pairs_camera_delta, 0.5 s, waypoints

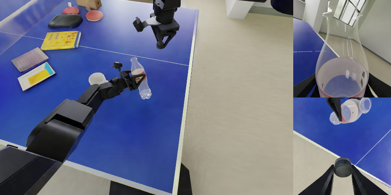R 58 -212 506, -1 50 86, -35 -81 47, 30. L -30 -117 648, 84 -48 24, 47 45 -76, 60. Base. Camera 668, -1 -50 -86

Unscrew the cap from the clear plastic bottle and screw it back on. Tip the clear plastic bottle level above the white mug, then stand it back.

R: position x=+0 y=+0 z=+0 rotation rx=+0.1 ry=-0.1 rz=-0.1 grip=-30 | L: position x=+64 y=-10 z=+9 rotation rx=+15.9 ry=-8.7 rz=+6.8 grip=-41 | base forward=+0 left=+0 turn_left=+0.0
